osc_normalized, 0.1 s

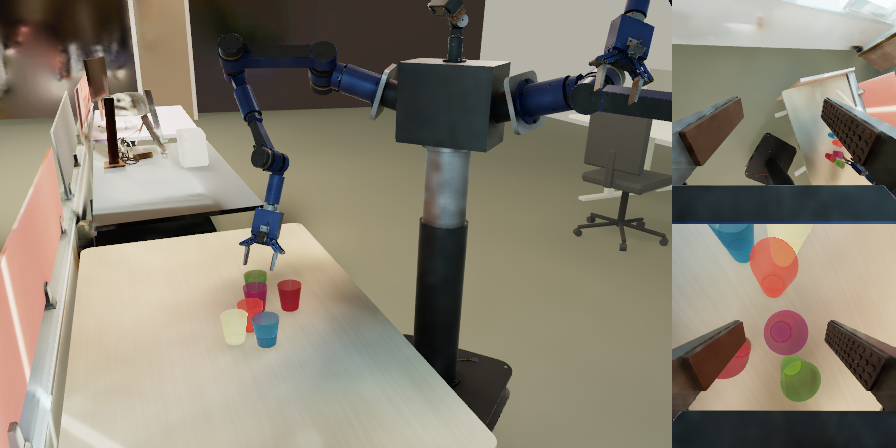R 410 -423 149, 38 -2 -93, 33 -93 15, 75. L 287 481 712, 57 -2 -82, 47 -81 35, 75. Base. Head -47 46. Camera 1717 607 893, -81 -47 -34, -50 87 0

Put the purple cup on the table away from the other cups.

[-0.017, 0.027, -0.023, 0.007, 0.002, 0.004, -1.00, 0.000, 0.000, 0.000, 0.000, 0.000, 0.000, -1.00, 0.000, 0.000, 0.000, 0.000, 0.000]
